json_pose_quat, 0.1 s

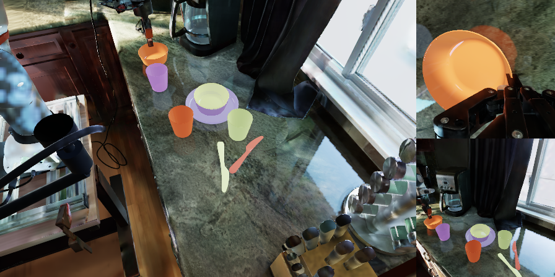R 422 327 46, -1 -26 -97, 1 97 -26, 2. Camera 321 -673 670, 20 57 -79, 94 -34 0
{"arm": {"position": [0.422, 0.327, 0.046], "rotation": [0.003, -0.004, -0.992, 0.129], "gripper": 0.002}}

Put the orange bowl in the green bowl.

{"arm": {"position": [0.419, 0.328, 0.047], "rotation": [0.005, -0.002, -0.992, 0.128], "gripper": 0.000}}
